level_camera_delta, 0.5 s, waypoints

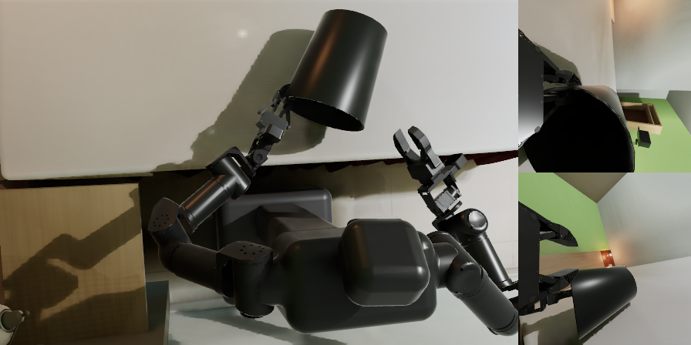R 613 1265 24, -55 -3 83, -25 96 -13, 51. L 320 1422 151, 46 16 87, 88 0 -47, 8. Camera 2147, 16 99 -7, 99 -16 0

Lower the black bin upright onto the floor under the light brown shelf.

R500500500500500500501 L480491499494504501492
